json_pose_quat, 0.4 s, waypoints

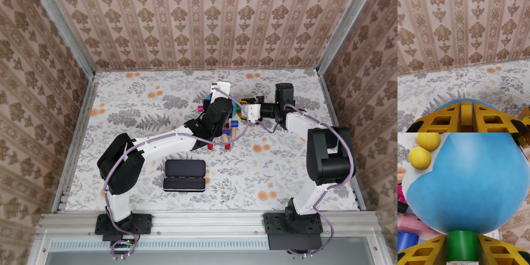R 406 -132 155, 36 86 -37, 71 0 70, 24. L 408 -55 245, 95 -18 -24, -18 -98 0, 8. Camera -154 6 958, 49 2 -87, 0 -100 -3
{"right": {"position": [0.406, -0.132, 0.155], "rotation": [0.087, -0.436, -0.703, -0.555], "gripper": 0.024}, "left": {"position": [0.408, -0.055, 0.245], "rotation": [0.057, 0.784, -0.073, 0.614], "gripper": 0.008}}

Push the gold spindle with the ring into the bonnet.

{"right": {"position": [0.407, -0.133, 0.155], "rotation": [0.089, -0.439, -0.701, -0.555], "gripper": 0.000}, "left": {"position": [0.409, -0.056, 0.245], "rotation": [0.117, 0.772, -0.153, 0.606], "gripper": 0.000}}
